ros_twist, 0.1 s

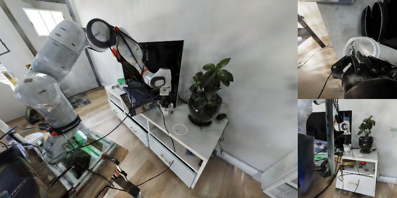R 538 -365 315, -3 -5 -100, 86 -51 0, 19. Camera -94 -587 842, 72 45 -54, 48 -87 -8

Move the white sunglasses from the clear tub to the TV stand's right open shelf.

twist: {linear: {x: 0.002, y: 0.010, z: 0.042}, angular: {x: -0.13, y: 0.11, z: 0.00}}
gripper: {position: 0.000}
